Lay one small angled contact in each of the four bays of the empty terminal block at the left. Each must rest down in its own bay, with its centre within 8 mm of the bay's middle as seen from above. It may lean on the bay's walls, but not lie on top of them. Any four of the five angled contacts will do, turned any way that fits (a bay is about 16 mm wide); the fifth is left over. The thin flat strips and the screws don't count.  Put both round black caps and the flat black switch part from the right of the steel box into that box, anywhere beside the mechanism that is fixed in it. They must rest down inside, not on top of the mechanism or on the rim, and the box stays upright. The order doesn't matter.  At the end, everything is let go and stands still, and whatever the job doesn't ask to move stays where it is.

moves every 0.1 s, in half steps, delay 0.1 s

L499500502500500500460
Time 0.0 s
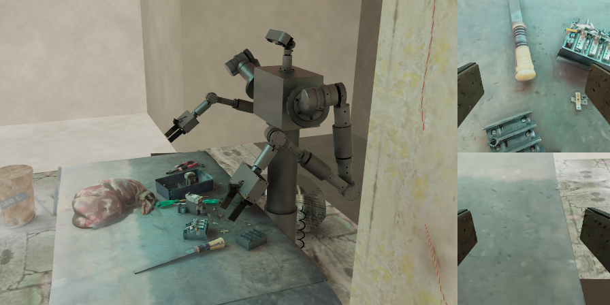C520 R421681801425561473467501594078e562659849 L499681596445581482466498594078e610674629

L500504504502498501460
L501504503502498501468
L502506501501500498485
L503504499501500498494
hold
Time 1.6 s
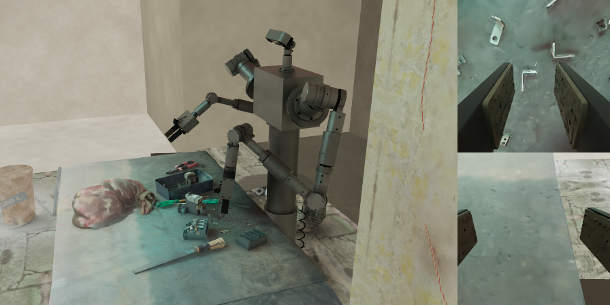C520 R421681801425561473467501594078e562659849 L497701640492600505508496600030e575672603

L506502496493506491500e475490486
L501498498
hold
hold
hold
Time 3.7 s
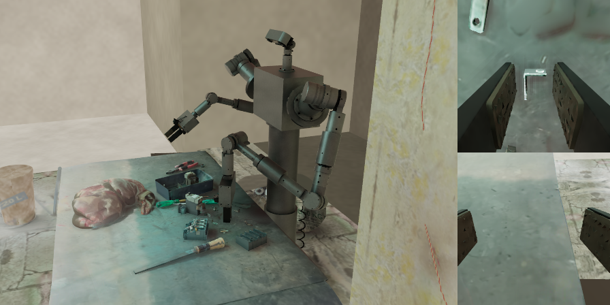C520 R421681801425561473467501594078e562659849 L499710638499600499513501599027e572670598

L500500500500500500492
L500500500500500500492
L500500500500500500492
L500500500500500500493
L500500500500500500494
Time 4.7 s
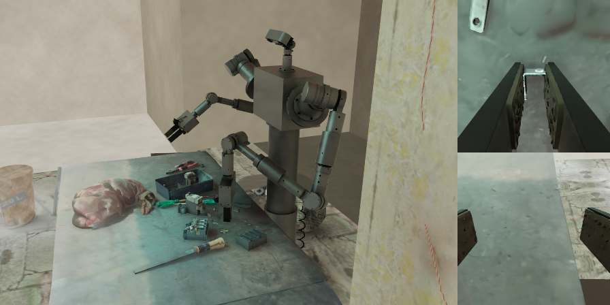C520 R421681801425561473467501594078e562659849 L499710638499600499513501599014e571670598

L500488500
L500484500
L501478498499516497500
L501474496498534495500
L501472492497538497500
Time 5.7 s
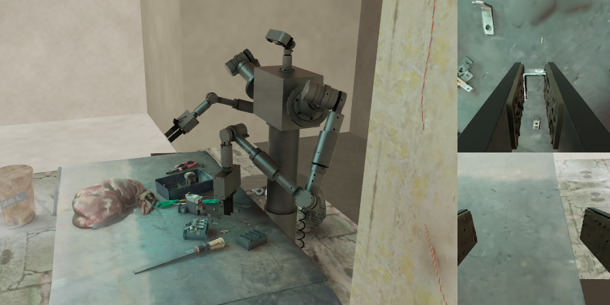C520 R421681801425561473467501594078e562659849 L500702637503600497541502591014e565665592

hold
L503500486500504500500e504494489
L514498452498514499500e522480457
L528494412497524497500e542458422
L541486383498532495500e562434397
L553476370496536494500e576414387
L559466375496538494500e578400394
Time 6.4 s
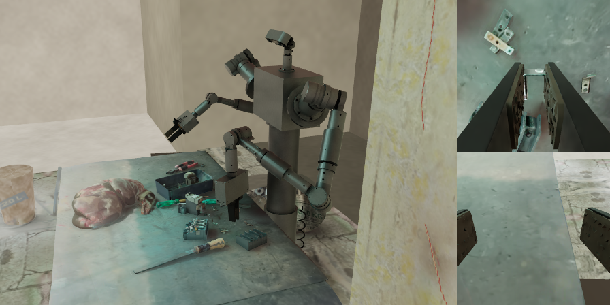C520 R421681801425561473467501594078e562659849 L507700617505600495560501580014e574655576

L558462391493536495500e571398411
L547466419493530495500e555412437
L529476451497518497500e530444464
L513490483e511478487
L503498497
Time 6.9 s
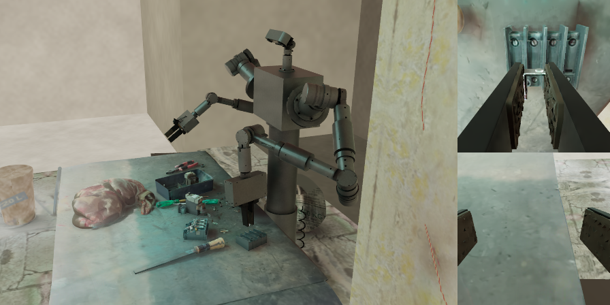C520 R421681801425561473467501594078e562659849 L518692596506599490578501562014e588635558

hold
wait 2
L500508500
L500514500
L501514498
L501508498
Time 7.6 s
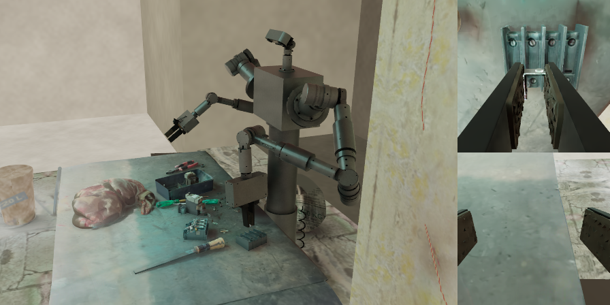C520 R421681801425561473467501594078e562659849 L518693597506599491579501562014e589635558

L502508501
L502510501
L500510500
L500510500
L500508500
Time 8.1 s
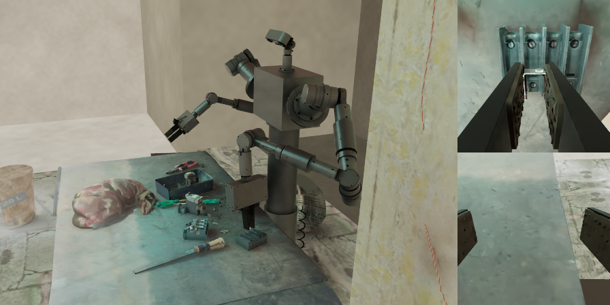C520 R421681801425561473467501594078e562659849 L518696597506599491579501562014e590635559

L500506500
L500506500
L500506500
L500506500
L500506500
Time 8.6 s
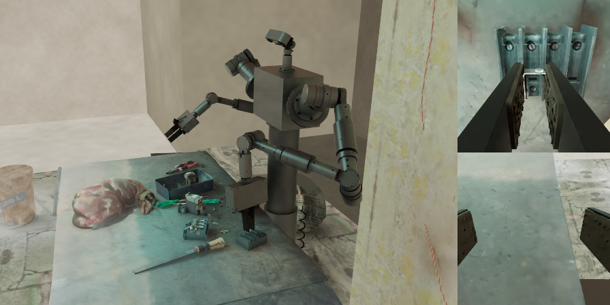C520 R421681801425561473467501594078e562659849 L518697597506599491579501562014e590636559

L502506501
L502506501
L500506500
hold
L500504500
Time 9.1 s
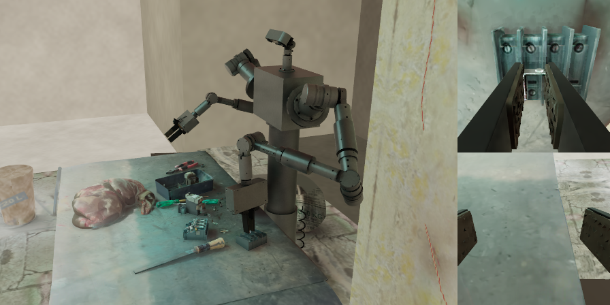C520 R421681801425561473467501594078e562659849 L518699597506599491579501562014e591636559

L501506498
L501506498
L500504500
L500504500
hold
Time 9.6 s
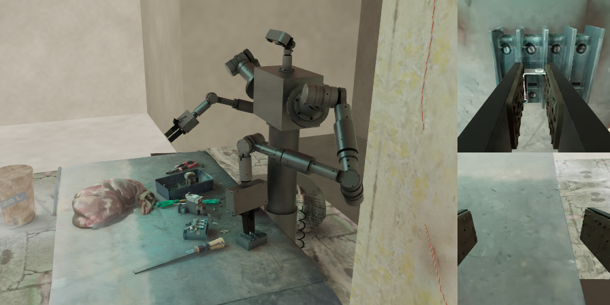C520 R421681801425561473467501594078e562659849 L518700597506599491579501562014e591636559

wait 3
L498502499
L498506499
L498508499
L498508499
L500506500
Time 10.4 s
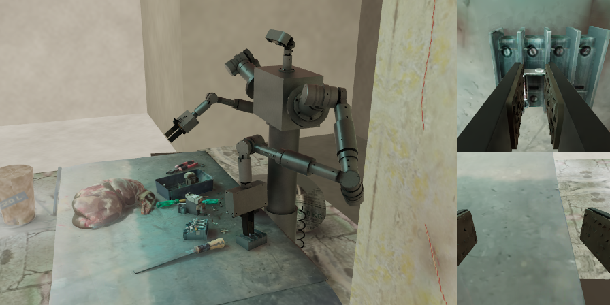C520 R421681801425561473467501594078e562659849 L518701596506599491579501562014e591637559

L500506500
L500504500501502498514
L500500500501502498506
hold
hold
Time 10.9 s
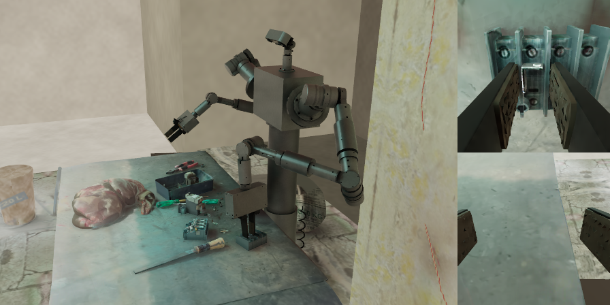C520 R421681801425561473467501594078e562659849 L518702596507599491579500561022e591637560

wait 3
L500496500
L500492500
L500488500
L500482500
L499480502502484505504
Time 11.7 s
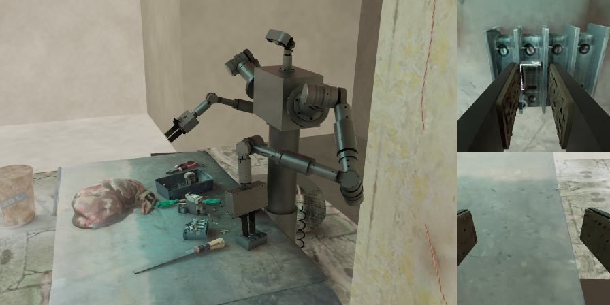C520 R421681801425561473467501594078e562659849 L518701596508599491579500561021e591637560

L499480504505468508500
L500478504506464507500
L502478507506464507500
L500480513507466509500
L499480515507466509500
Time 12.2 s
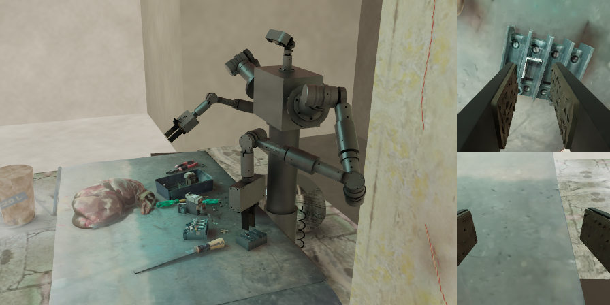C520 R421681801425561473467501594078e562659849 L518695598502600497558502582024e594638561

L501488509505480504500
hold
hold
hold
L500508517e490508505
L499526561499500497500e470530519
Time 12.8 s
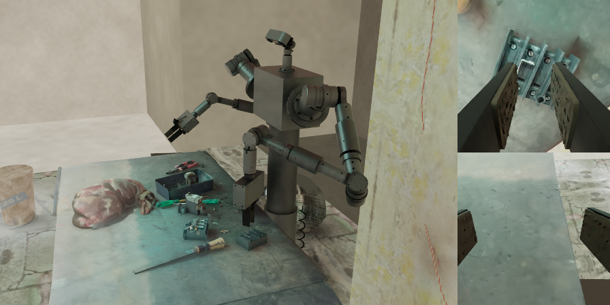C520 R421681801425561473467501594078e562659849 L518693600499600500547501588024e596641563

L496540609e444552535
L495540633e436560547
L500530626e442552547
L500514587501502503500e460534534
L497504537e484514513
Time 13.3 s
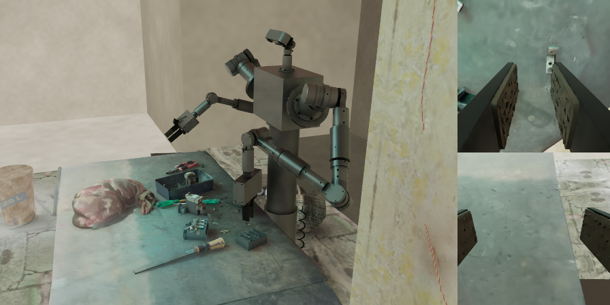C520 R421681801425561473467501594078e562659849 L518702627501600500547500588024e584652572

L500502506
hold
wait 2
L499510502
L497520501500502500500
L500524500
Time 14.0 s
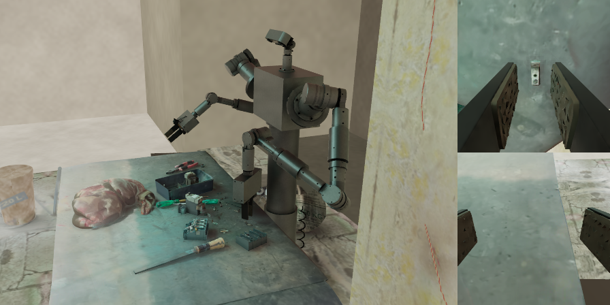C520 R421681801425561473467501594078e562659849 L517703630499600500548501588024e583654573

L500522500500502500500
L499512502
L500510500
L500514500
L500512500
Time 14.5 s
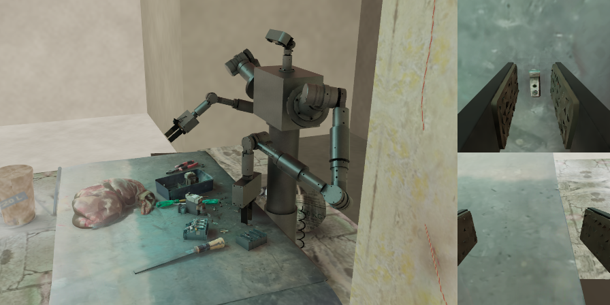C520 R421681801425561473467501594078e562659849 L517707630499600500549501587024e584654573

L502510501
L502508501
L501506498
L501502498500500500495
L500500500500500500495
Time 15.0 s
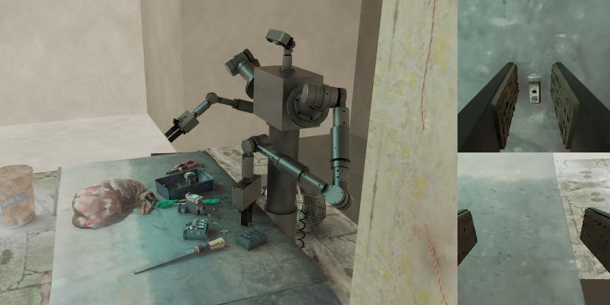C520 R421681801425561473467501594078e562659849 L517710630499600500549500587023e585654574

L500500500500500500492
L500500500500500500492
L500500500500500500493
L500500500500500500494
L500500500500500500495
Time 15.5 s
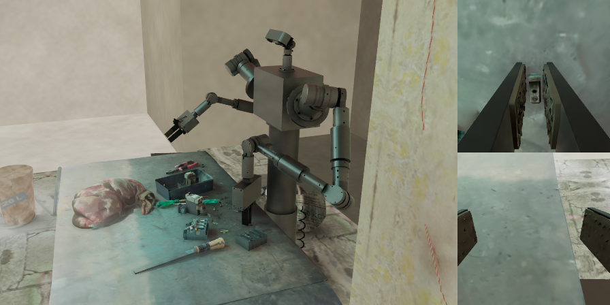C520 R421681801425561473467501594078e562659849 L517710630499600500549500587011e585654574

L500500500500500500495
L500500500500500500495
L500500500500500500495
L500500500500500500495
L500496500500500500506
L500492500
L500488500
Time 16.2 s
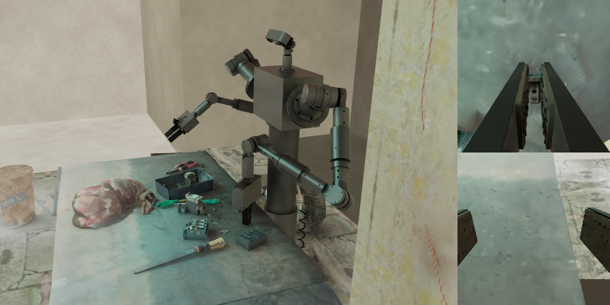C520 R421681801425561473467501594078e562659849 L517710630500600500549500587008e584654573

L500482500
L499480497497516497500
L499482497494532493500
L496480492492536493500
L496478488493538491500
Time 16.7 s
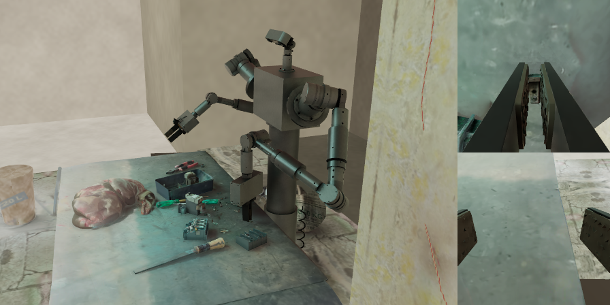C520 R421681801425561473467501594078e562659849 L518705630503600497562501579008e579653572

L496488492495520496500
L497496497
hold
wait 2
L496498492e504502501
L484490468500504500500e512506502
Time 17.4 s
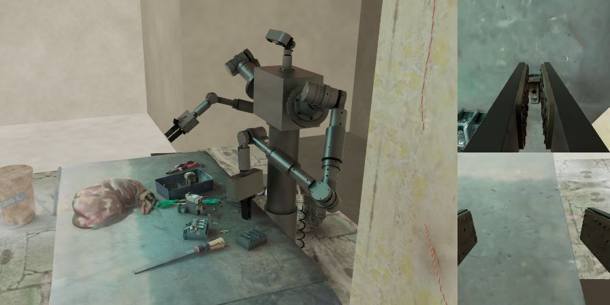C520 R421681801425561473467501594078e562659849 L517703628505600493571501570008e574651571

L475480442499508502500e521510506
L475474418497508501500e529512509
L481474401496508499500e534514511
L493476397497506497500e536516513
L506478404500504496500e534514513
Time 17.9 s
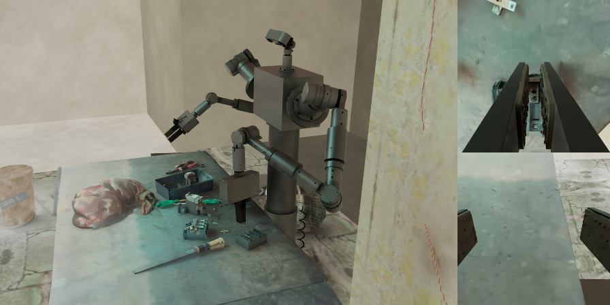C520 R421681801425561473467501594078e562659849 L511696608504599491577503564008e580653572

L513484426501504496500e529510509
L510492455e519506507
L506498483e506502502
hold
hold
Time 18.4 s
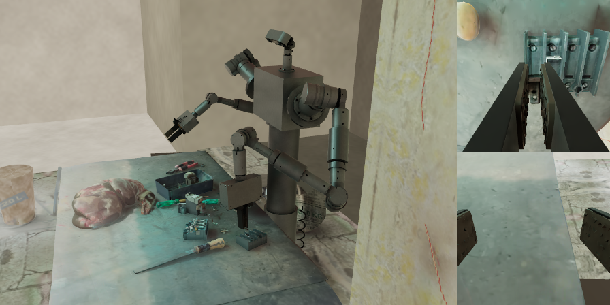C520 R421681801425561473467501594078e562659849 L513694594506599491578501562008e586655574

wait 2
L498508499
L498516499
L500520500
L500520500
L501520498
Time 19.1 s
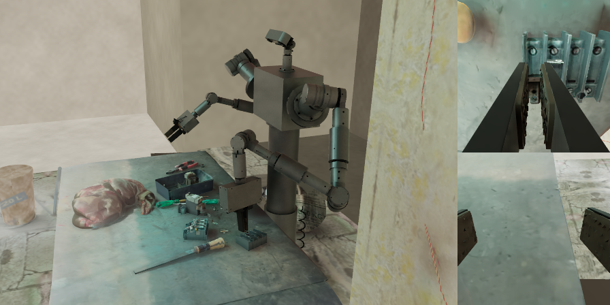C520 R421681801425561473467501594078e562659849 L513697594506599491578501562008e587656575

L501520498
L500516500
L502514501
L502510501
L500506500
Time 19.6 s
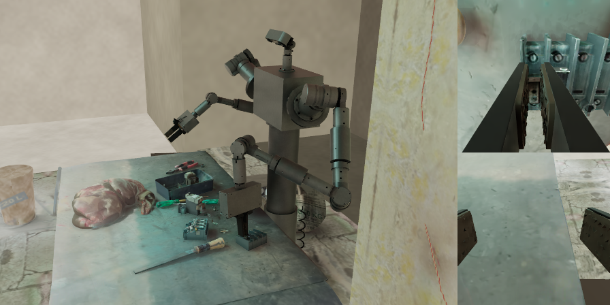C520 R421681801425561473467501594078e562659849 L513701594506599491578501562008e589656575

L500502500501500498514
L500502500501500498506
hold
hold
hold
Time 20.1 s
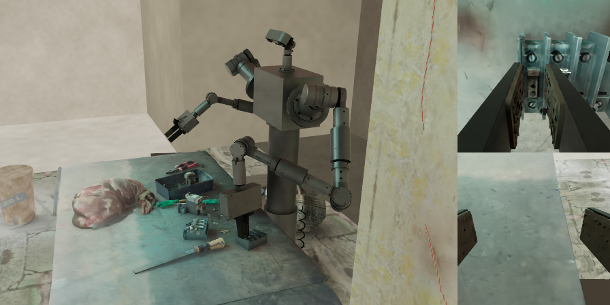C520 R421681801425561473467501594078e562659849 L513702594507599491578500562015e589656575

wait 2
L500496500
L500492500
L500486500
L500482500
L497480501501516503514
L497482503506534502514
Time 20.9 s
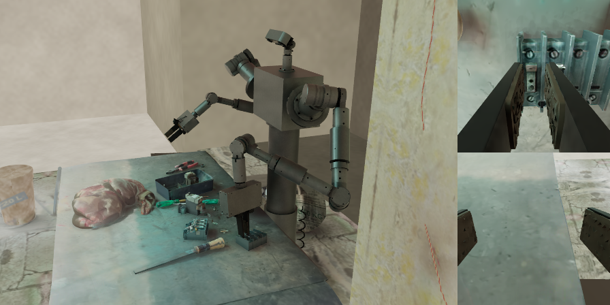C520 R421681801425561473467501594078e562659849 L514699594507599491580500560020e588656575

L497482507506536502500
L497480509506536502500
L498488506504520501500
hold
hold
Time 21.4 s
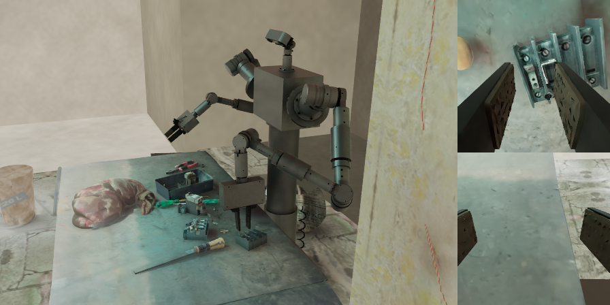C520 R421681801425561473467501594078e562659849 L513696596504600494593499537029e588653572

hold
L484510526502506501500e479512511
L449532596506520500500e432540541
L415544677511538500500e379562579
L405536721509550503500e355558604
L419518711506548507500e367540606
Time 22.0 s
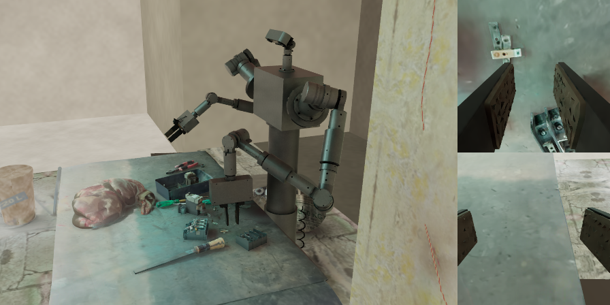C520 R421681801425561473467501594078e562659849 L498703628502600499599498514029e572660583

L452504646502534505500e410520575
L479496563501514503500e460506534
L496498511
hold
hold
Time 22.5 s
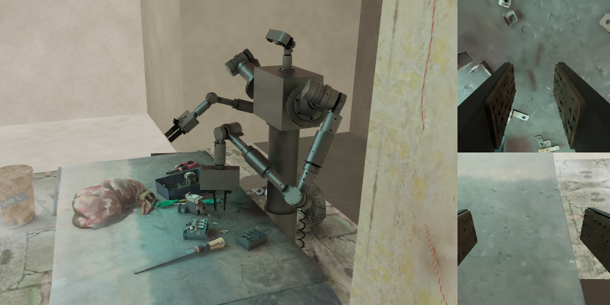C520 R421681801425561473467501594078e562659849 L492703647499600501600501499029e556665595

hold
L500500500500498500500e500500500
L505500504500492500500e502500501
L509500503498484499500e504502500
L513502505498478499500e506502500
L518502509499472502500e511502498
L522502508499468502500e514502497
L524502509500464500500e513504499
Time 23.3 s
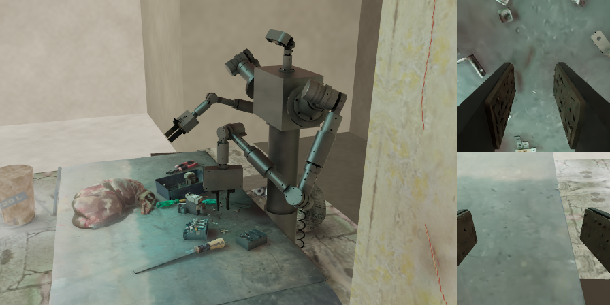C520 R421681801425561473467501594078e562659849 L495703648499600499598501519029e557665595

L526502512500460500500e513504500
L527502512500460500500e515504501
L530502511500460500500e515504499
L530500511500458500500e515504499
L528500510500460500500e513502499
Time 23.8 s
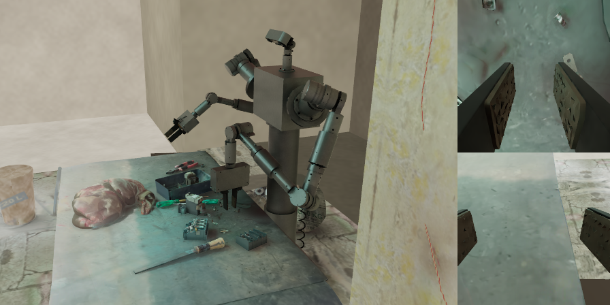C520 R421681801425561473467501594078e562659849 L502704651499600499584501555029e561666595

L526500512500464500500e513502499
L524500511501466498500e513502500
L522500508503470499500e513502500
L519500507502476501500e511502498
L513500505500482500500e506502500
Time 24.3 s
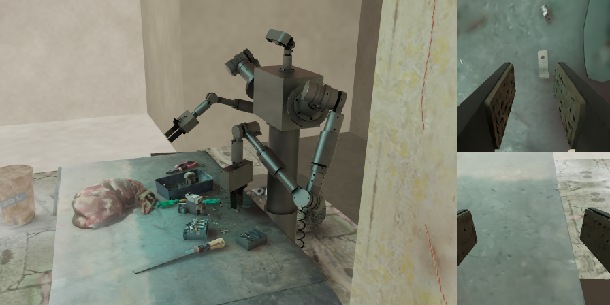C520 R421681801425561473467501594078e562659849 L509704654499600500562501579029e564667595

L507500503500490500500e502500501
Le500500500
hold
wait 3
L502506501500500500495
L501512503500502500495
